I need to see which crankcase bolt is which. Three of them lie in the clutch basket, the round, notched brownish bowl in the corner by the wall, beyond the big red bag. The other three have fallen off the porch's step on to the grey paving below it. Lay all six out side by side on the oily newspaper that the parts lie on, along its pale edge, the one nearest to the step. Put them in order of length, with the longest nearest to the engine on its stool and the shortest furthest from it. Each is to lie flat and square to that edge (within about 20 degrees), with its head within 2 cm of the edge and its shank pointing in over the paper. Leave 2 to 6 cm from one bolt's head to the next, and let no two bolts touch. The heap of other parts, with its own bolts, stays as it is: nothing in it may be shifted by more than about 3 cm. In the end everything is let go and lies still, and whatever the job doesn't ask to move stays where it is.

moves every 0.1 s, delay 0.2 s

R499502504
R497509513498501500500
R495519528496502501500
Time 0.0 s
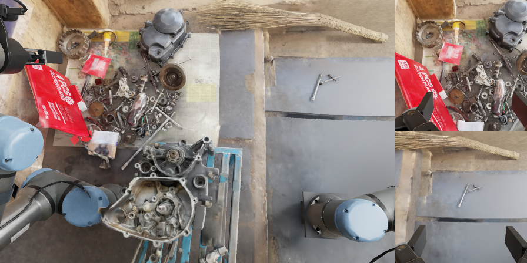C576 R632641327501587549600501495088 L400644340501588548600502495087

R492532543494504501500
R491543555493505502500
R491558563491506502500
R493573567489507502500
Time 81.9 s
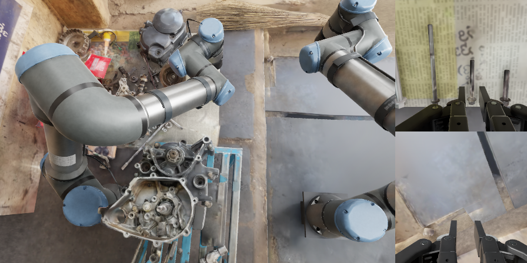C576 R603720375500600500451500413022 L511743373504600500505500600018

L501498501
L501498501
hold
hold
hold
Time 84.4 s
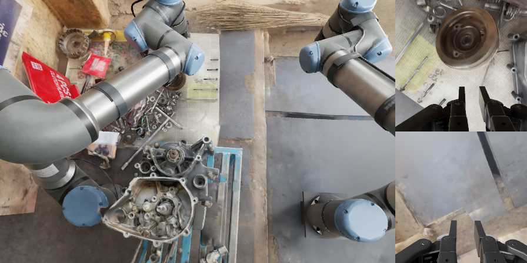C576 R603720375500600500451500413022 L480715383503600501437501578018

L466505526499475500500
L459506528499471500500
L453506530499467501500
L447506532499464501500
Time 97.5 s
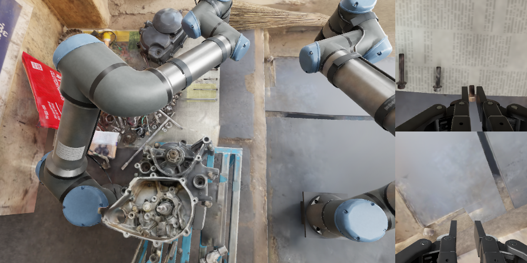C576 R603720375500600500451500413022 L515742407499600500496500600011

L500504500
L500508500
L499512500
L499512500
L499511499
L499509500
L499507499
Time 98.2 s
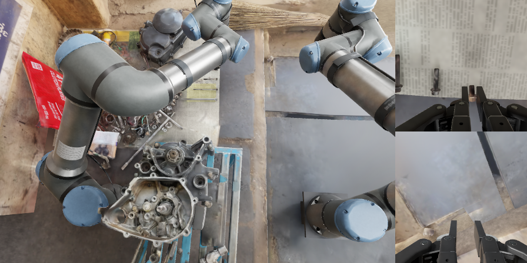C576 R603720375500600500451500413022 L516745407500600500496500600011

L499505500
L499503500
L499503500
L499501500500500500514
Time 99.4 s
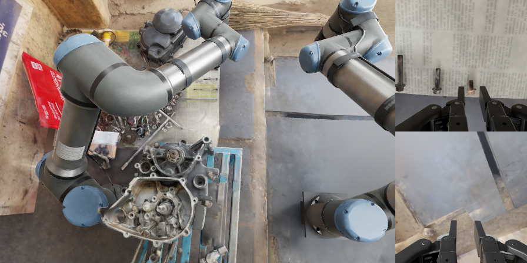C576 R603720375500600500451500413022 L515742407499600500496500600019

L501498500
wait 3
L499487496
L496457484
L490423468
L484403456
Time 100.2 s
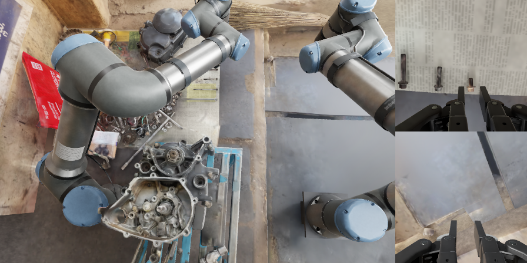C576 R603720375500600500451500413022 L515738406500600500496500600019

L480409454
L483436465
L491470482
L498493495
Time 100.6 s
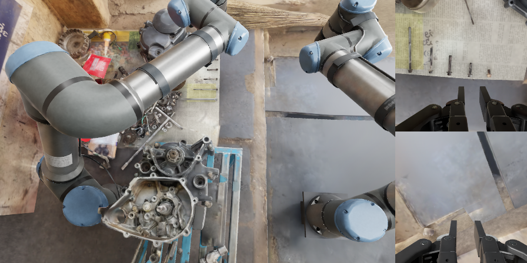C576 R603720375500600500451500413022 L509707392500600500496500600019

hold
hold
hold
hold
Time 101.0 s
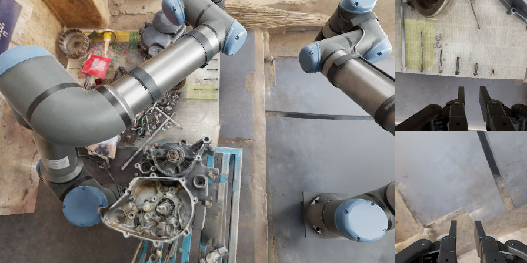C576 R603720375500600500451500413022 L508703389500600501496499600019

hold
hold
hold
hold
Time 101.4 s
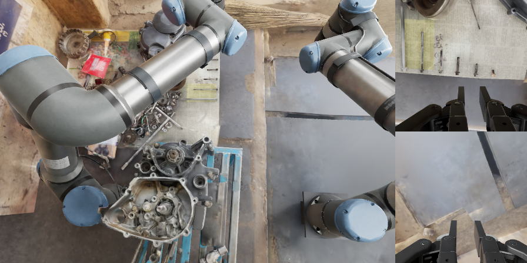C576 R603720375500600500451500413022 L508703389500600500496500600019

hold
hold
hold
hold
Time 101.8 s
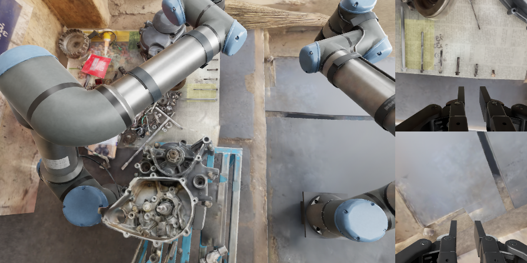C576 R603720375500600500451500413022 L508703389500600500496500600019

hold
hold
hold
hold
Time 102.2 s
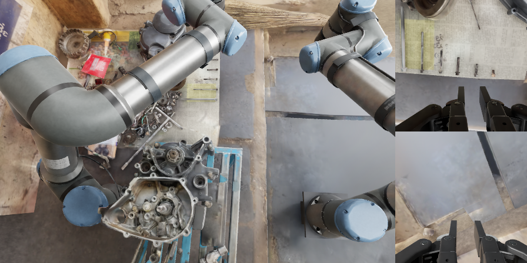C576 R603720375500600500451500413022 L508703389500600500496500600019

done
